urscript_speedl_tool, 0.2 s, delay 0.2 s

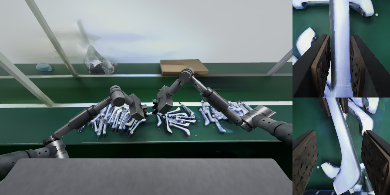R 55 540 394, -43 90 1, 4 0 100, 37. L -5 584 388, 48 87 12, 23 1 -97, 15. Base. Camera 695, 0 73 69, 100 0 0

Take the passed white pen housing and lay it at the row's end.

speedl(in_tool([-0.047, 0.029, 0.011, -0.28, -0.01, 0.57]), a=5) # right
rq_move(138) # right
speedl(in_tool([-0.016, 0.031, 0.023, 0.38, 0.01, -0.64]), a=5) # left
rq_move(220) # left
set_base([0.000, 0.000, 0.00])
